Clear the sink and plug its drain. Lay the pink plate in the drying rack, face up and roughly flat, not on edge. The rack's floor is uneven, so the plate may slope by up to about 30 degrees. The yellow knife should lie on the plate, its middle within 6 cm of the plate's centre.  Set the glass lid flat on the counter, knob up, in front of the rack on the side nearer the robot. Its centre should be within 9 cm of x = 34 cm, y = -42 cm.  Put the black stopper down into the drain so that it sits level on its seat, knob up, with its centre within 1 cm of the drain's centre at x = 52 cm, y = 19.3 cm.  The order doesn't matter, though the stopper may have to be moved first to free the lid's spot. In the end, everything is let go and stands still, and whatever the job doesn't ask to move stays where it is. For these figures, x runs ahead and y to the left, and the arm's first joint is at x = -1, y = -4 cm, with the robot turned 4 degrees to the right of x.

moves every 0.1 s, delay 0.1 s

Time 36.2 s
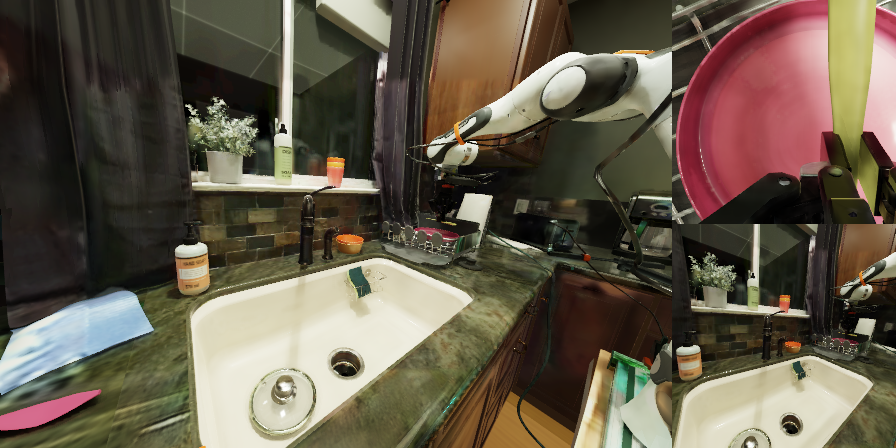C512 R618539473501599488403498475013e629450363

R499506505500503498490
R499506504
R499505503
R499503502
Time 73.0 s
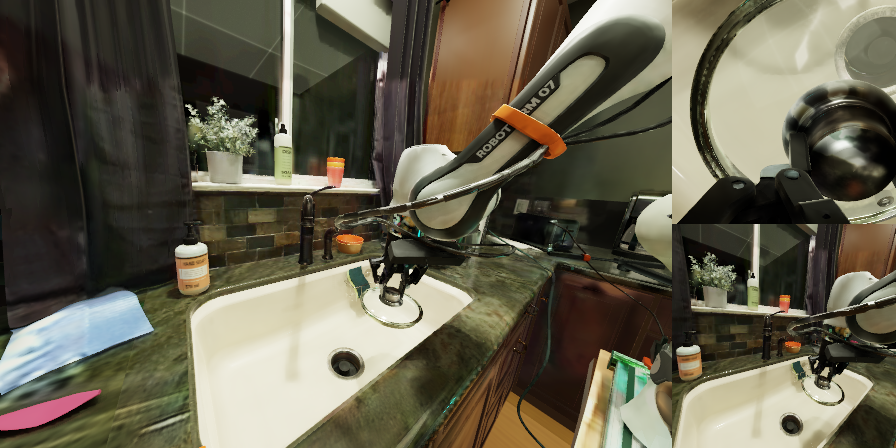C512 R540570368499599517400500495043e608438289

R553465506498516502490
R555459511501517502490
R556454515503517502490
R557451517505516502490
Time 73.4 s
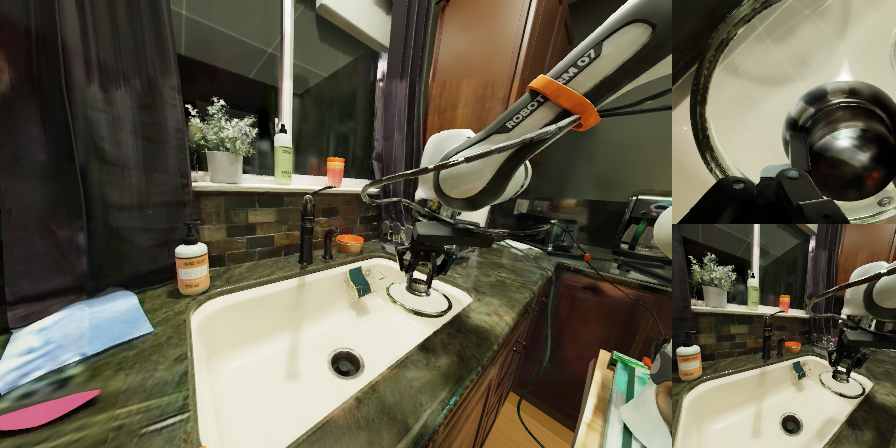C512 R557562369502599510401501512043e618436282

R558449518506516502490
R558449518506515502490e507539432
R558449517506515502490e500541439
R558450517506515502490
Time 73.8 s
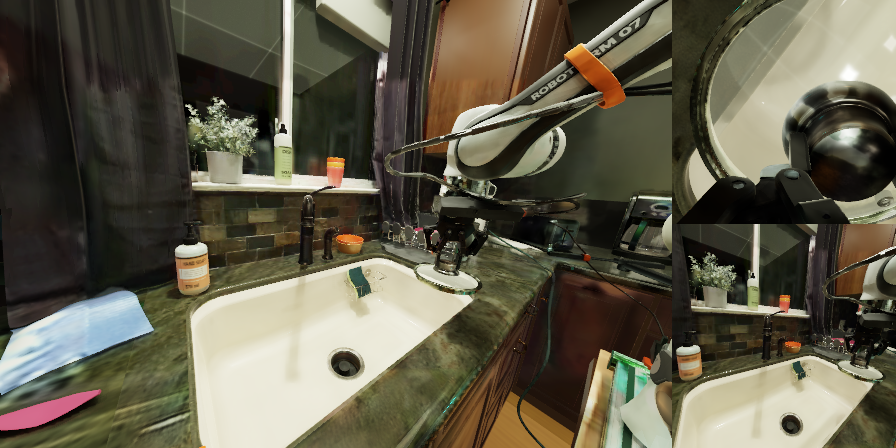C512 R575550373505599510404502529043e623443267

R555453518505514501490
R553457519505513501490
R536469516504508500490e485522481
R520481512504504500490e487515489
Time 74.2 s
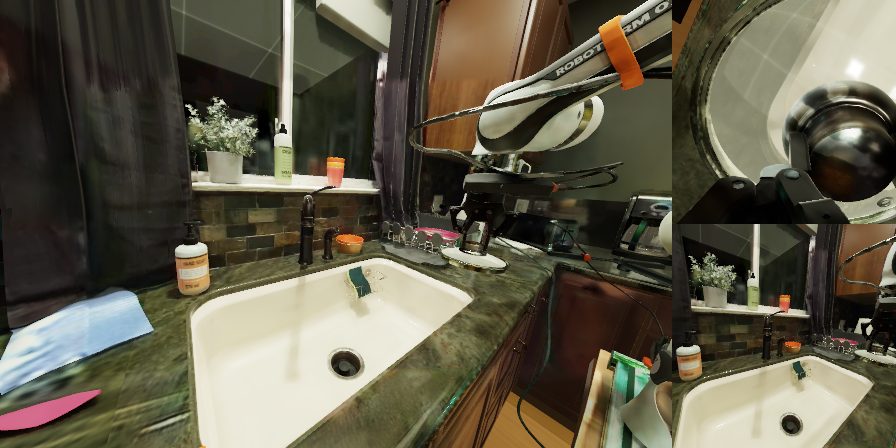C512 R591538376506599511410501543043e623450256

R508490509504501500490
R502493507503499500490
R501494507503499501490
R500495507503499501490
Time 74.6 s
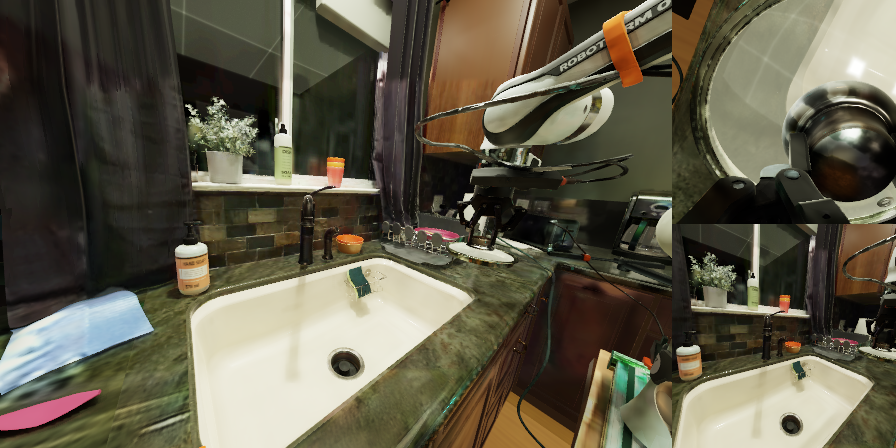C512 R595535377507599512411501546043e621453254

R500495507
R499496506
R498498505
R497499504
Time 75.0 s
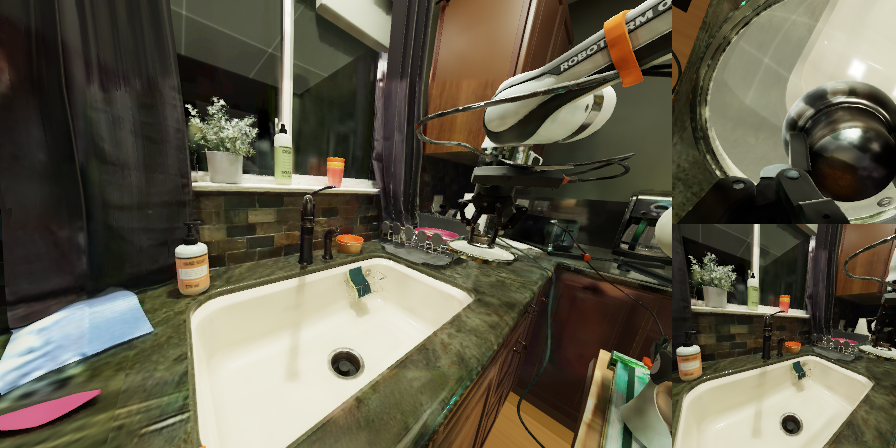C512 R595534378507599513411500545043e620454253

R497500503
R498500502
R498501501
hold
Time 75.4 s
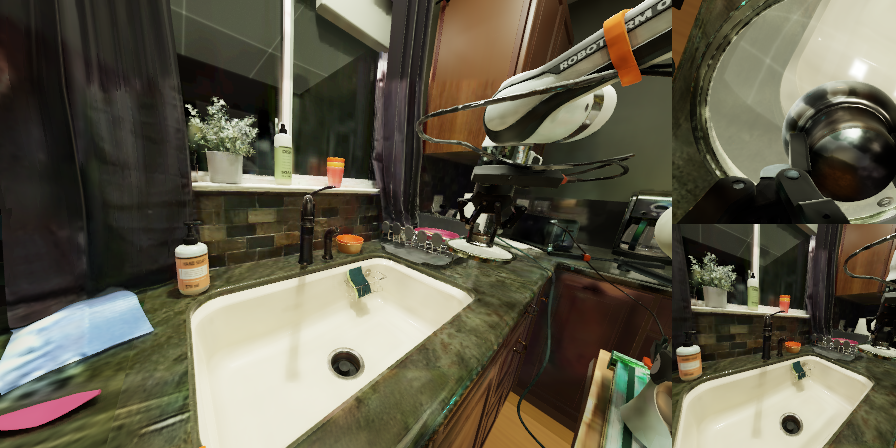C512 R595534379506599514411498545043e620454253

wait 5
R503502504499501499490e497495506
R512504515499503497490e491488517
R525508530498505495490e482477534
R541512547497508492490e476465556
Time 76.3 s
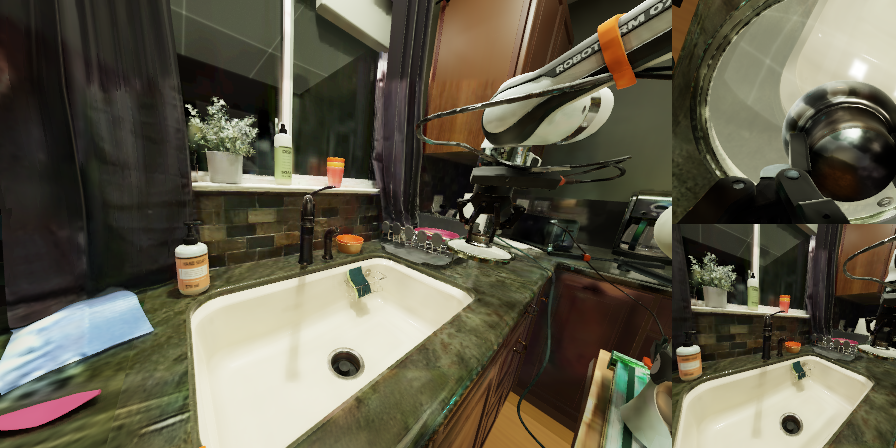C512 R596534381507599515411499546043e618453255

R555517561495509490490e475455580
R565522572494510491490e481448602
R572528577493510494490e496446619
R577533579493510498490e517450629
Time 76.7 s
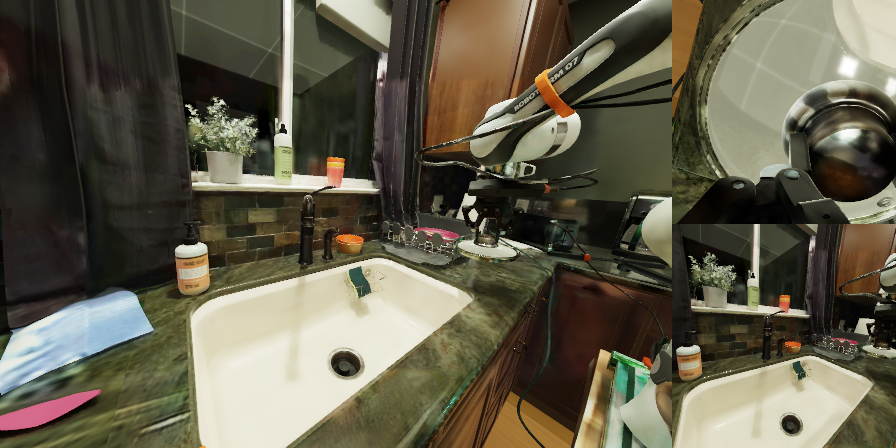C512 R612538395518597514416507554043e610446268

R578537577494509503490e539457630
R577539573496508507490e559467622
R573539567499508509490e574478607
R567535559501507510490e581488588
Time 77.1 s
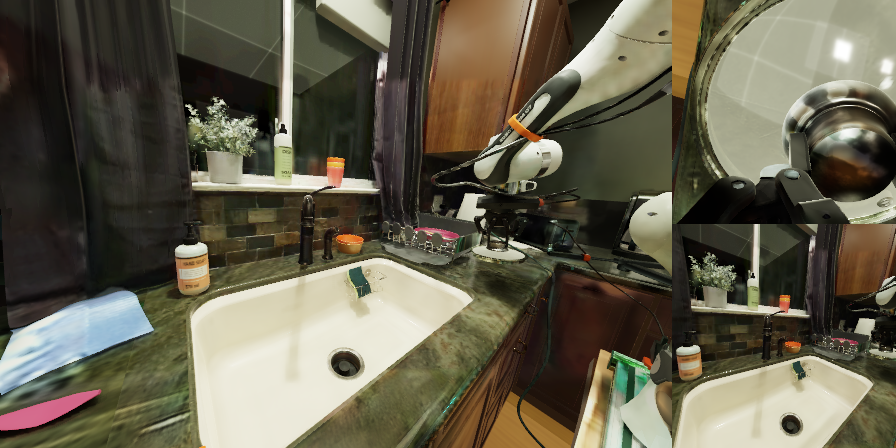C512 R643548419521597508422511562043e616433305

R556530550503506510490e579496567
R542523540504505509490e568501547
R525515528503504507490e549503529
R509508517502502504490e528503516
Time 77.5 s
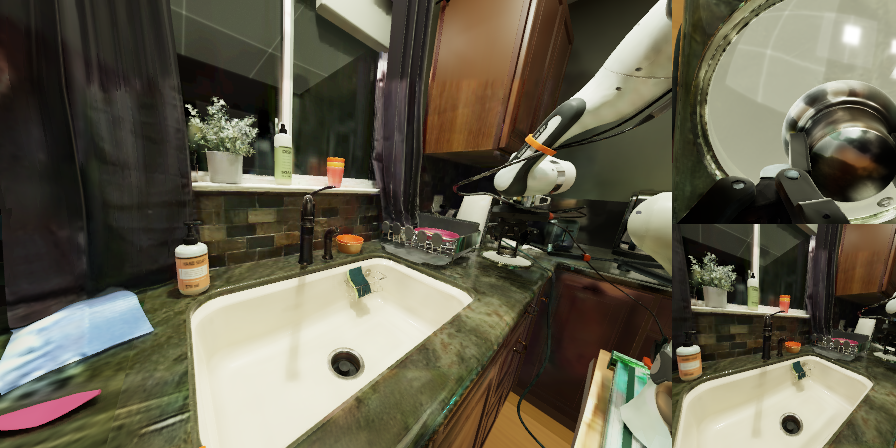C512 R663557432512599511426502567043e636430325

R500502509
R496498504
R496497501
R496497500499500497490
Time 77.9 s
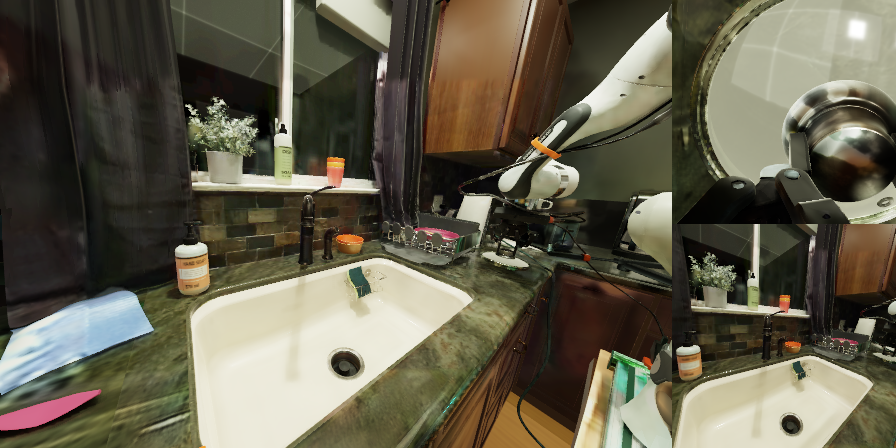C512 R665559435508599512427498568043e643431329

R497498500499500497490
R497498499
R498498498
R499499498
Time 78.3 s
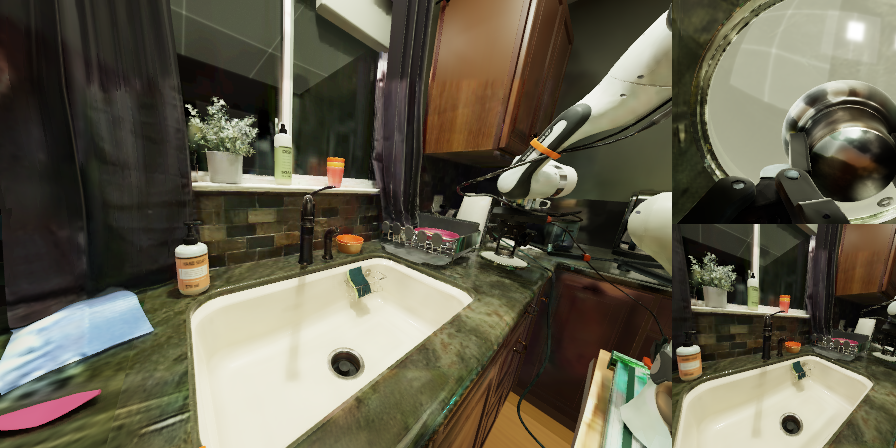C512 R664559436510599512427499568043e643431329

R500499498
R500499498
R500499498
R501499498
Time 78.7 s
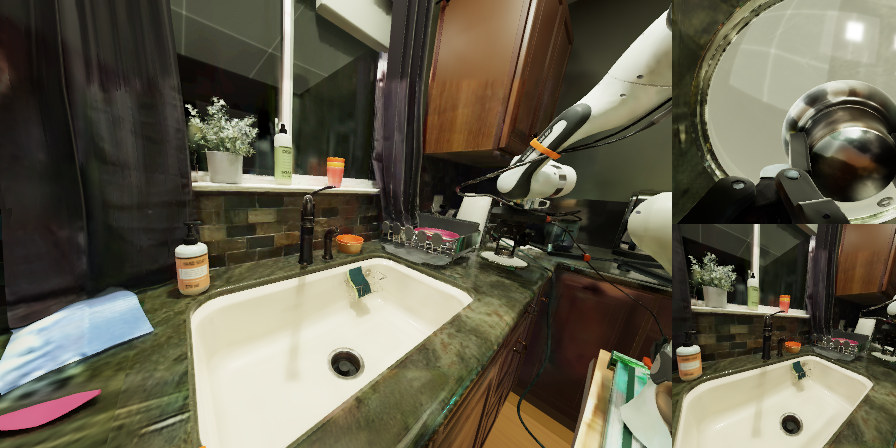C512 R664559436510599512427500568043e643431329

R501499499
hold
hold
hold
